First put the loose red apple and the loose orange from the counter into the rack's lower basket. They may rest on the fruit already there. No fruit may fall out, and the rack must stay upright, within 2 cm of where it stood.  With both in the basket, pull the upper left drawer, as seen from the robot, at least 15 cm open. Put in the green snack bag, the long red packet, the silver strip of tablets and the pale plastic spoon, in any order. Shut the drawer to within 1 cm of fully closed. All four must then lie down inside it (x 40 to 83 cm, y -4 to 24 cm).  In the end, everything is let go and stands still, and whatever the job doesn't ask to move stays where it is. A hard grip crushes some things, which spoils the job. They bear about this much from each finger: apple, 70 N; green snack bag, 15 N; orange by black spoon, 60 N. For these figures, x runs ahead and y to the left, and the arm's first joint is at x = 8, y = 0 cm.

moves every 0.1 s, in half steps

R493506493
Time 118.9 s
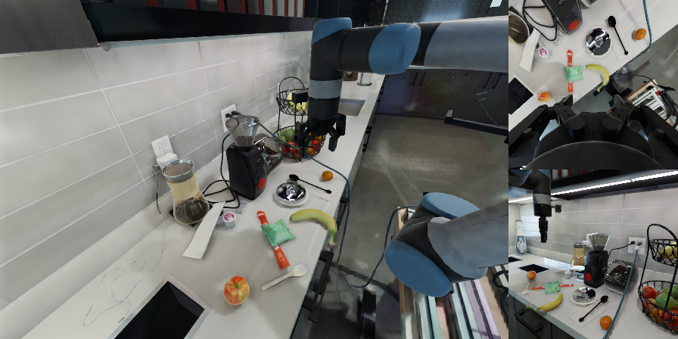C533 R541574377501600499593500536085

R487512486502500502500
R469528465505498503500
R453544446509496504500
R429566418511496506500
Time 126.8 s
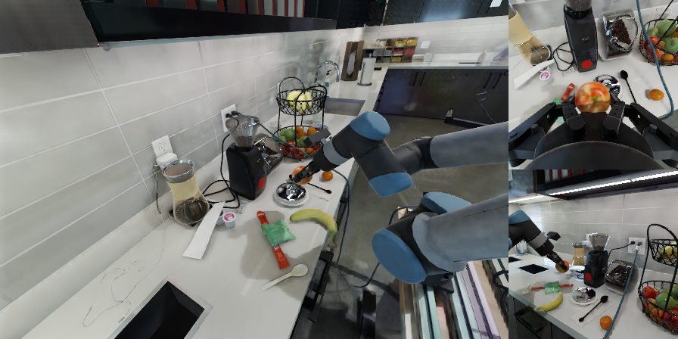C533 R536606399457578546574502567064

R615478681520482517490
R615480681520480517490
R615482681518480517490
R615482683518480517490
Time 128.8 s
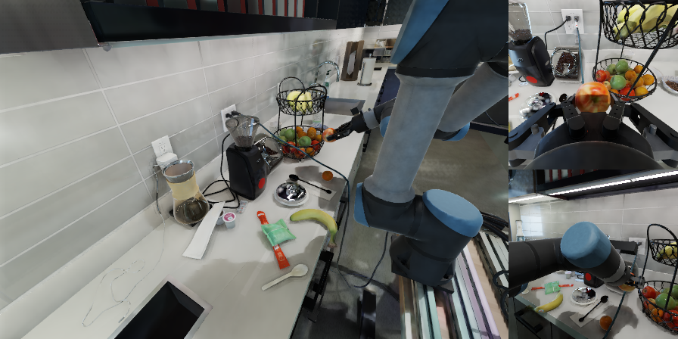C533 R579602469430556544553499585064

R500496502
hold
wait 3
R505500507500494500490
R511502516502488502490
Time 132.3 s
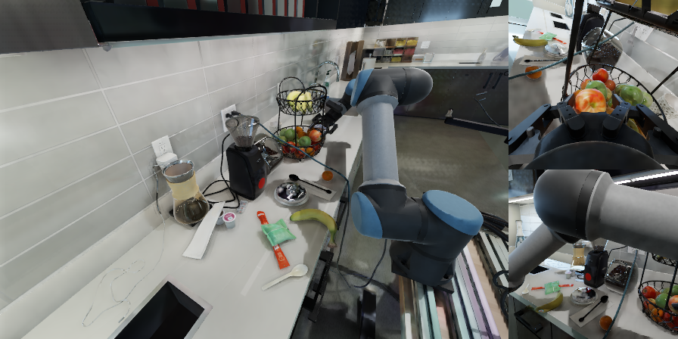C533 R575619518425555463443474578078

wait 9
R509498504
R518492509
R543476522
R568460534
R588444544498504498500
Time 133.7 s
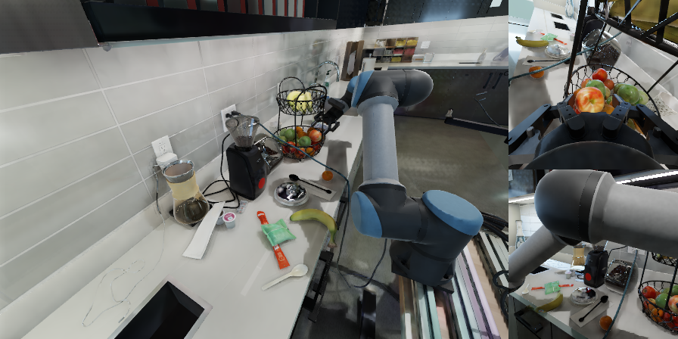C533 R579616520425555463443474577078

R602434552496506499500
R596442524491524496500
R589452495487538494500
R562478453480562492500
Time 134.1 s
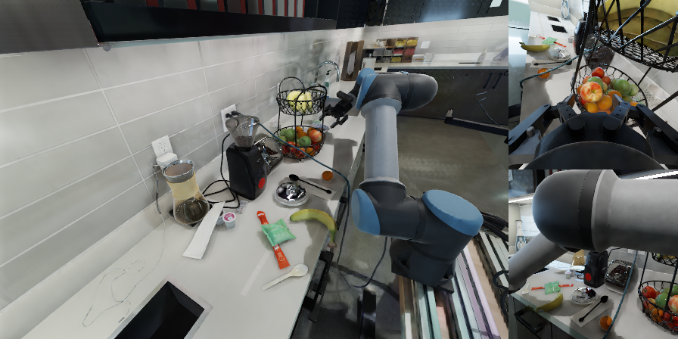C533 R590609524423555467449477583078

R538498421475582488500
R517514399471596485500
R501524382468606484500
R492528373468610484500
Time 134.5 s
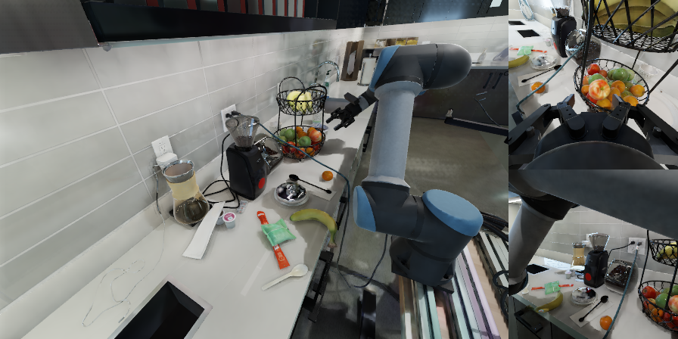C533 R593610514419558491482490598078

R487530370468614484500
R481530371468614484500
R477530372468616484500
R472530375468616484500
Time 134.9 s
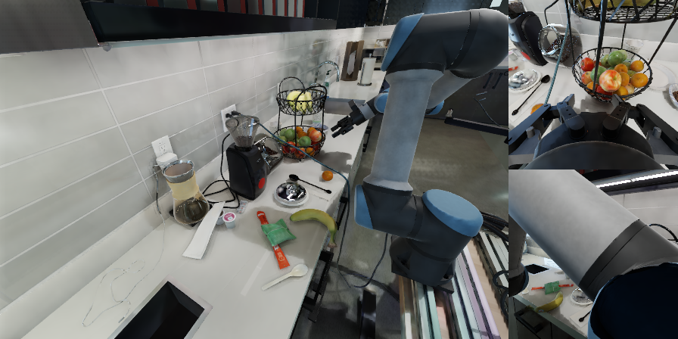C533 R592615500426565519528503596078

R468530376468616484500
R464530379468618484500
R462530379468620484500
R460530379468620484500
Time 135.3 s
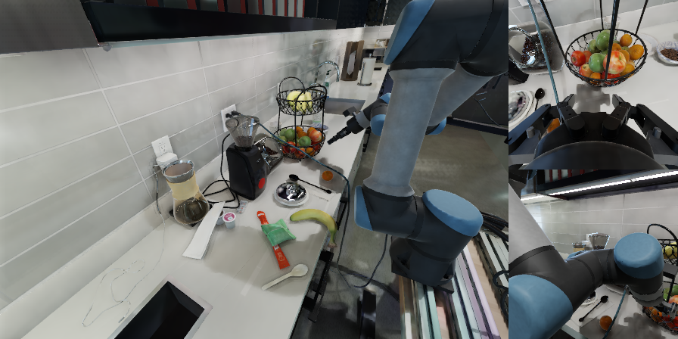C533 R588619486446574540569511572078

R460530379468622484500
R460530379468620484500
R460530379470620483500
R460528379470618483495
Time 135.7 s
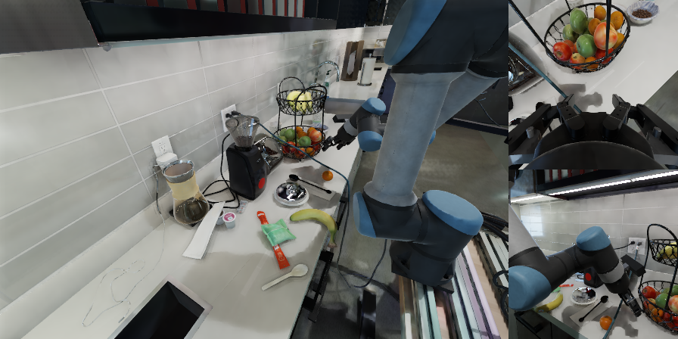C533 R583623472475584548595512528078

R460528379470616481495
R463536381472610483495
R465546383472604483490
R473562401479584486500
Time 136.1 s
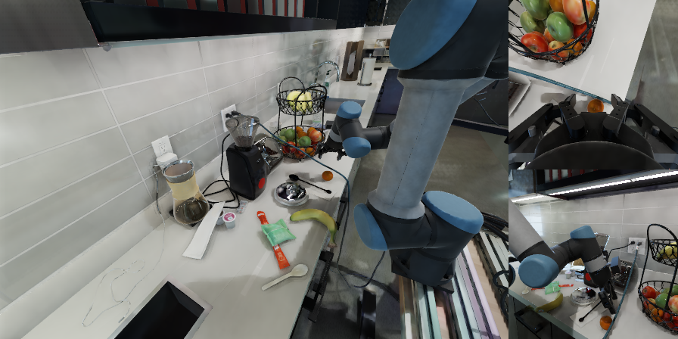C533 R578628458502591541598506481073

R480576420483566487500
R489572445490542492500
R495564462493526495500
R497546476495514497505
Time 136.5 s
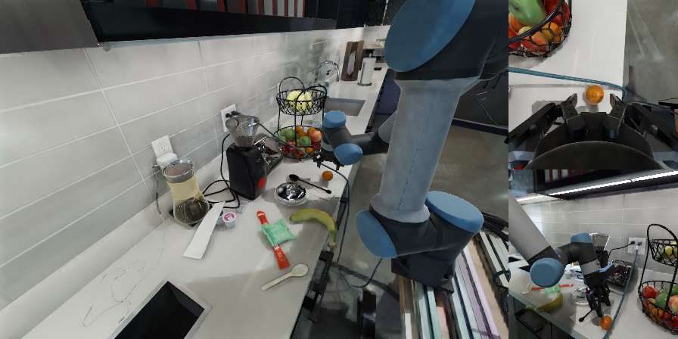C533 R576636451514593535592501460068

R499530484498506498505
R500518490498502498505
R498510492500502500505
R499506494
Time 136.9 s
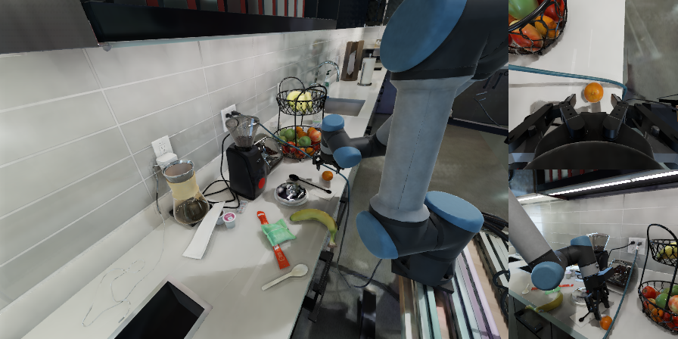C533 R576638449516593534591500458073

R499504496
R499504496
hold
hold
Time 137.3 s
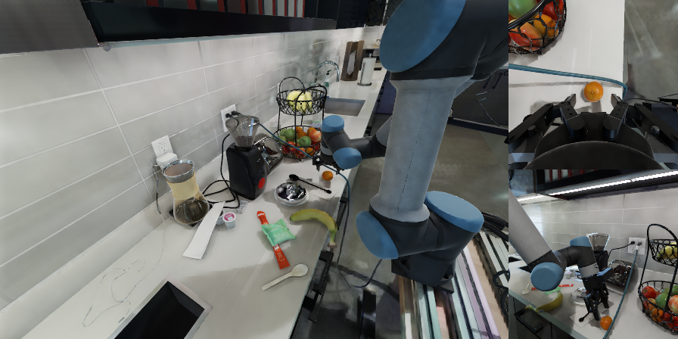C533 R576639449516593534590500457073

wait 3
R502508508
R505518513
R509538523
R512554528
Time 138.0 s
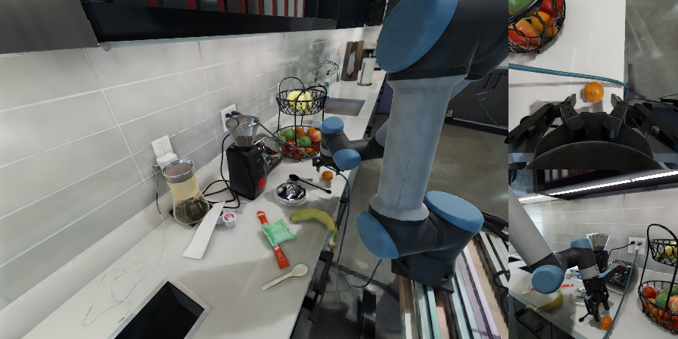C533 R576641450516593534591500457073

R512554528
R509550527
R508536519
R505522513
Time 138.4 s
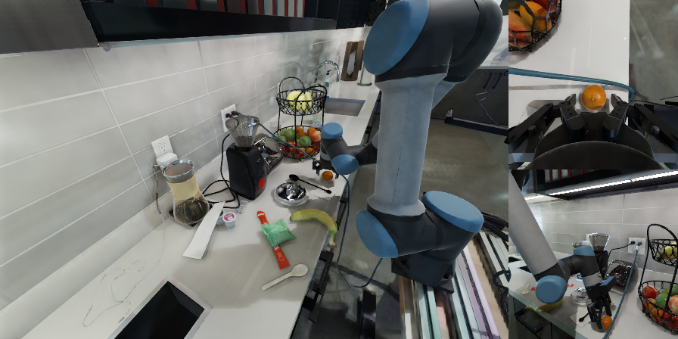C533 R577647452516593534591500458073

R504512509500498500460
R502504508500498500460
R501500506500500500460
R501498506
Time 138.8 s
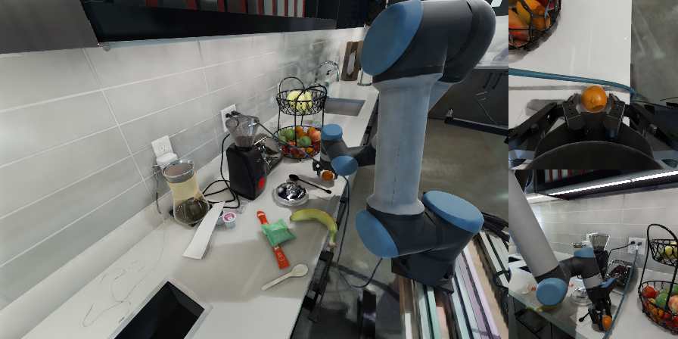C533 R577648453516593534591500458056

R501498504500500500460
R502500502500500500460
R502500502500500500460
R502500500500500500460
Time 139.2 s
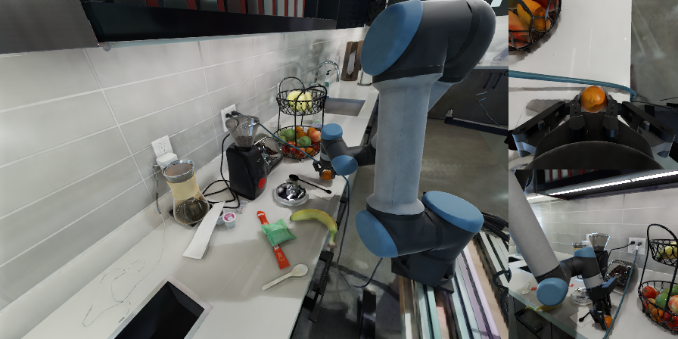C533 R578648453516593534591500458043

R500500500500500500460
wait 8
R497490494
R494480489
R487446476
R483416463
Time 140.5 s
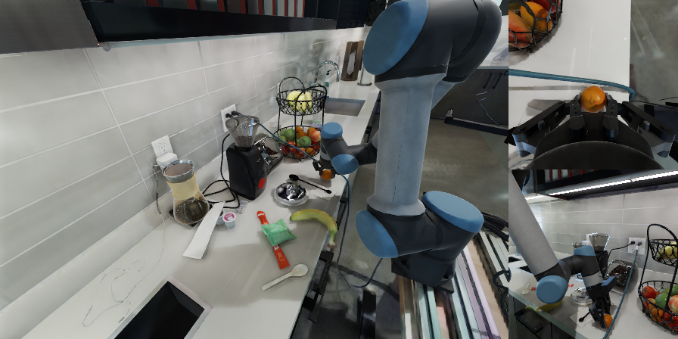C533 R577646452516593534591500458043

R480368459500498500490
R480330459502496502490
R497312496505480507490
R513306534511466512490
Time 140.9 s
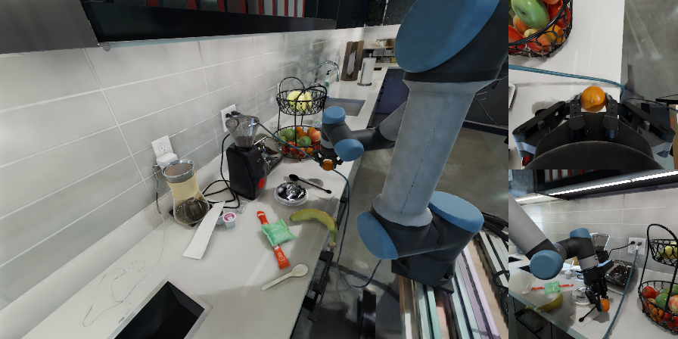C533 R575628449514593535592501461043

R540344592518442521490
R562386639524424528490
R576424673529412533490
R586448691532404537490
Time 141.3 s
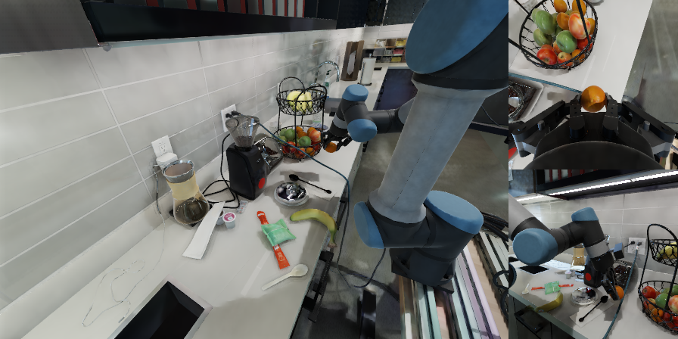C533 R580613463492590542598514489043

R592460700534400538490
R595466704536400538490
R585470708536400540490
R574472712534402540490
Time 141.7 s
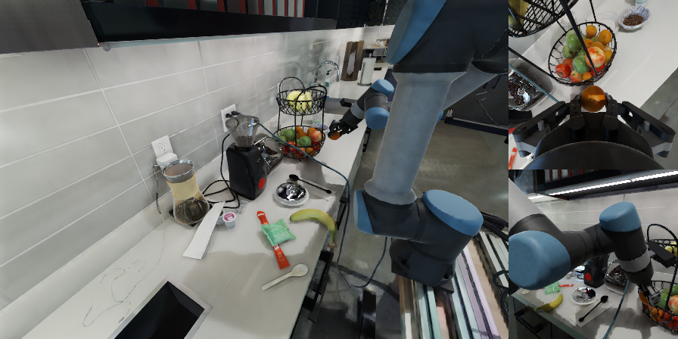C533 R590609487460581542590528532043

R552474716534404538490
R532474718532406539490
R516476719532408537490
R508476720530410537490
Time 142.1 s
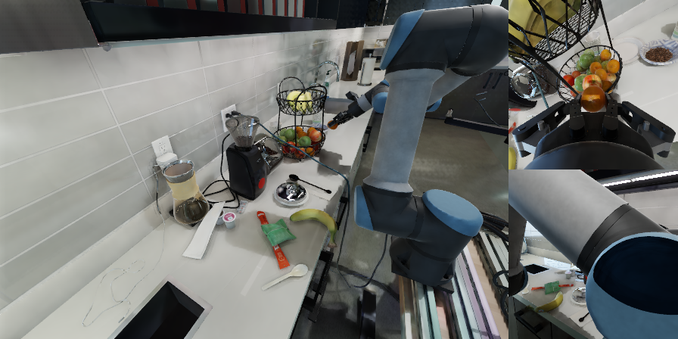C533 R594606514433568529564534569043

R498478718527414535490
R491482714527418535490
R450506675522432528490
R412532635517446523490
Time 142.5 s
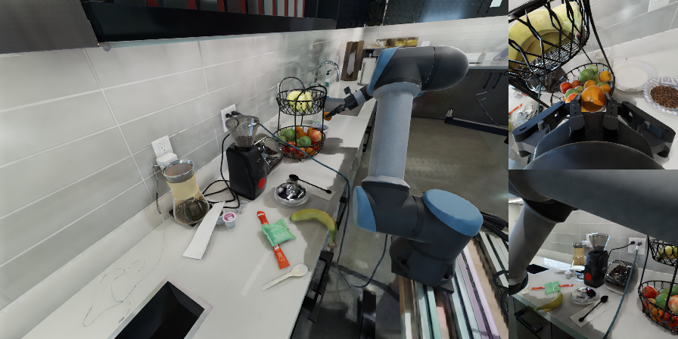C533 R593604539417555510532532589043

R381554582511464516490
R362570543508480511490
R363574518503490506490
R371572507503496504490
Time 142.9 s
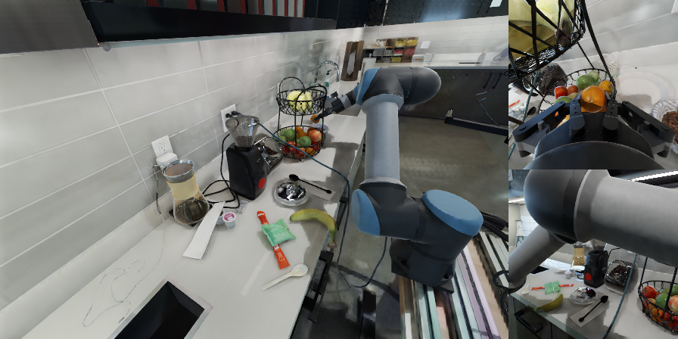C533 R578611547414551502520530593043

R393564503
R413556501
R435546500
R449538500
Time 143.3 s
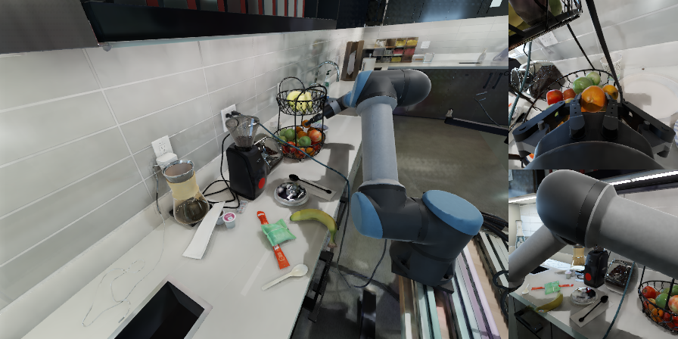C533 R566618547413550502520529594043

R467528498
R479518498
R489512498498500500520
R494508499498500500520
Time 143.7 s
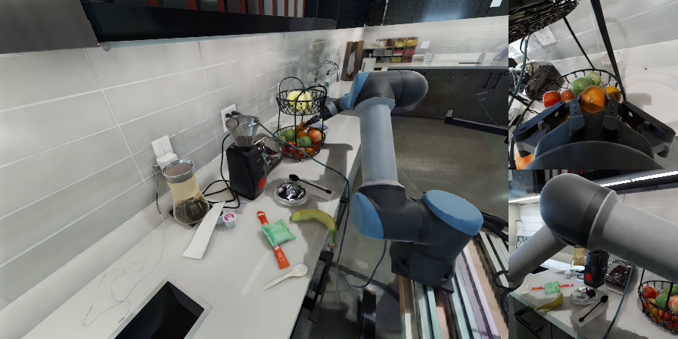C533 R563620547413550502520529594043

R498506498498500500520
R498504500500500500520
R500502500500500500520
R500500500500500500506
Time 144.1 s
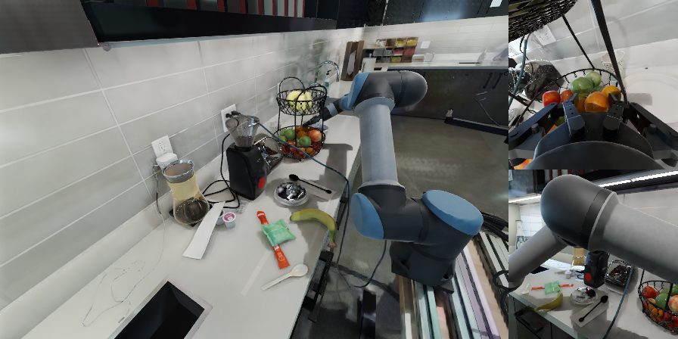C533 R563621547413550502520530593062

hold
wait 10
R512494500
R524486499
R559466499
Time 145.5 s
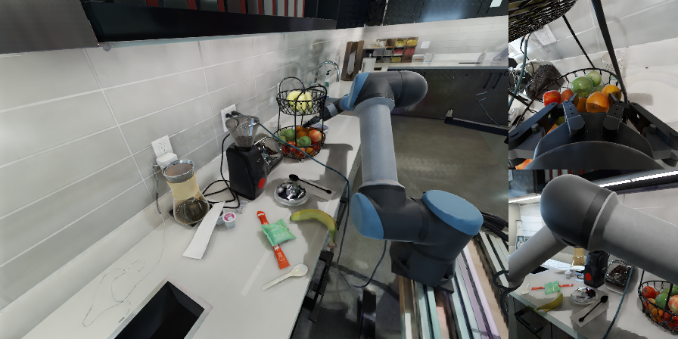C533 R564621547413550502519531593062

R590446501
R631418503
R664398505
R678390494502502498500
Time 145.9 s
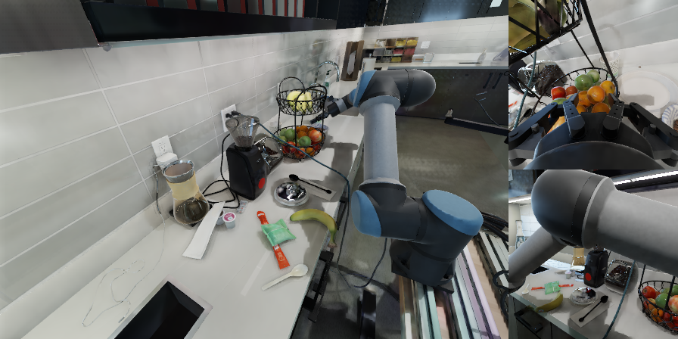C533 R577614547413550501519531593062

R684386481501504494500
R640414426499514486500
R594444374498522478500
R548472328496530470500
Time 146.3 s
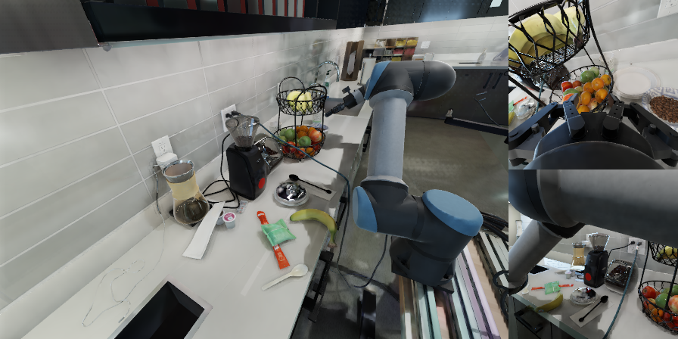C533 R595604540416554505525531592062

R517494295495536464500
R499508276494542460500
R493514267494544458500
R477516264494546456500
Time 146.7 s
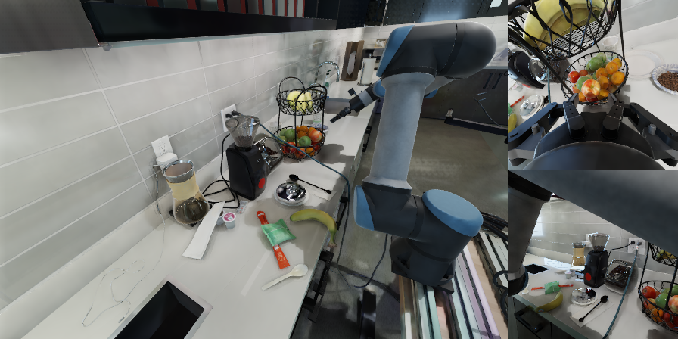C533 R596604515427566515543528586062

R465518266494548456500
R443518271492548457500
R428520276491550455500
R414520280491550455500
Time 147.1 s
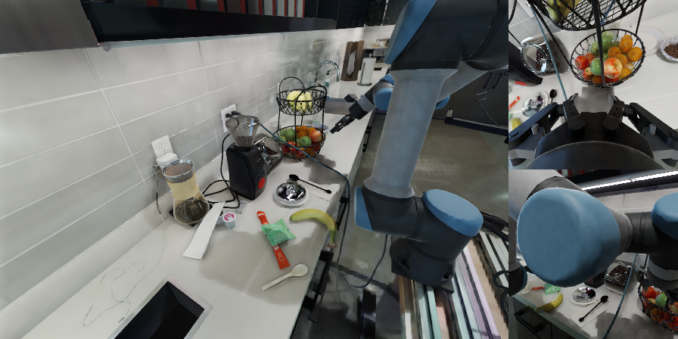C533 R589607487444579525564521574062

R409520283493550454500
R407520286493550454500
R407520286493550454500
R409520285494550456500
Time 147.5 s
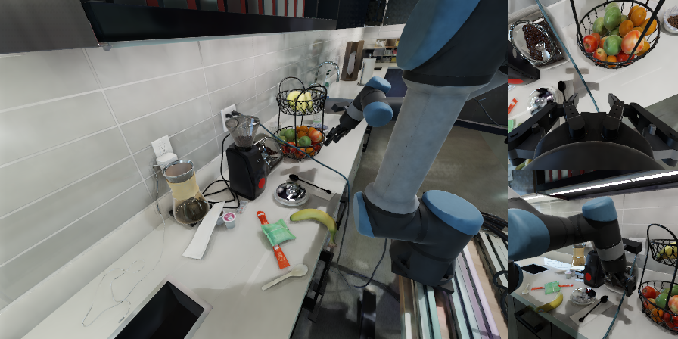C533 R578609461467589530580510559062

R411520285496550458500
R417524282497550464500
R421526281500550469500
R429530280503552475500
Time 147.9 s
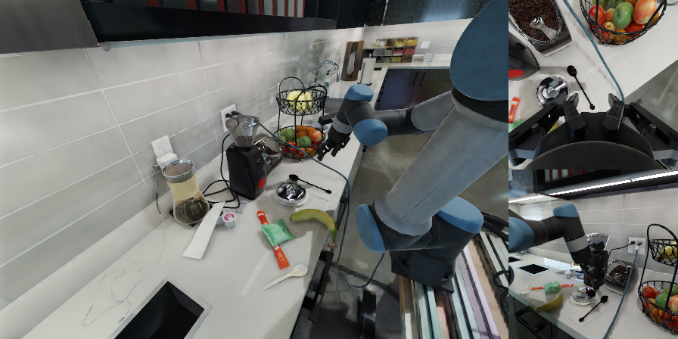C533 R567613434488594532591498541062

R435534278506552480500
R442540277510554488500
R448544276511554494500
R456548276516556501500
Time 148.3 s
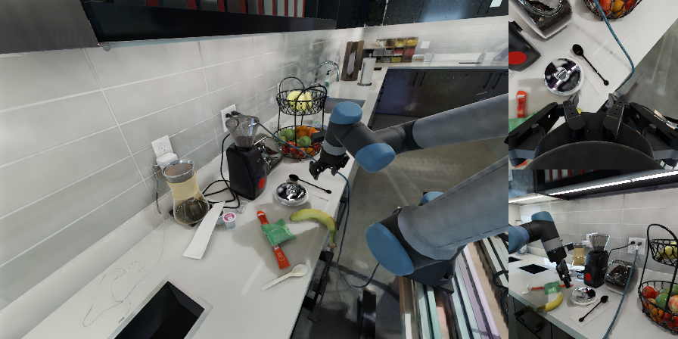C533 R558618407502593535598491519062

R462552275520556506500
R471556275523556512500
R475558277526554517500
R477560276526554519500
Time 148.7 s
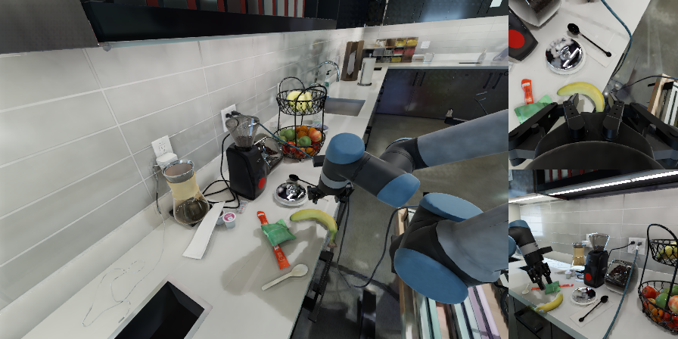C533 R554624380508591542600494495062

R479562276529554521500
R478560272529556521500
R479560266529556521500
R479572264531556524500
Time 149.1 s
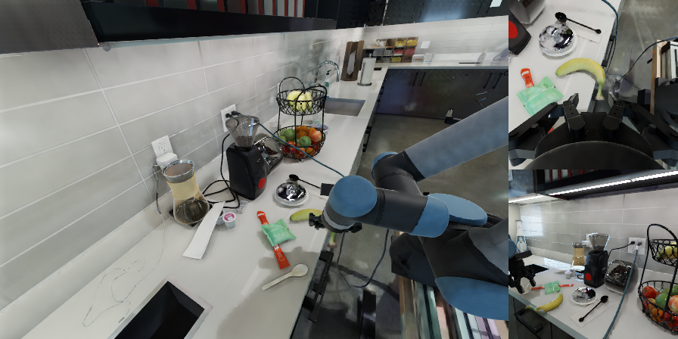C533 R551631356511587548597502475062

R478584262534556528500
R481616288533550534500
R486648315534544538500
R492672365533534543500
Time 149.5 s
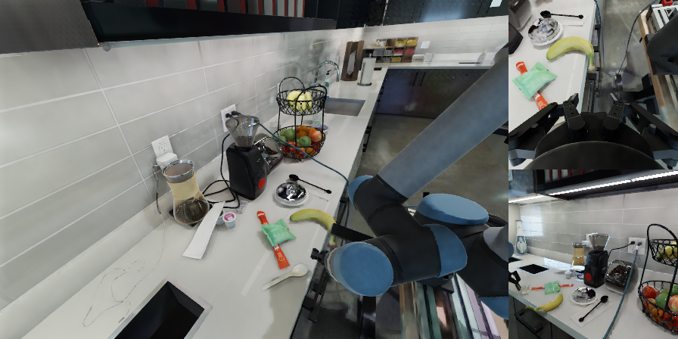C533 R548642333512582556589516458062

R499684413531524543500
R503672455524514538500
R505656483521508535500
R505622495515504526500
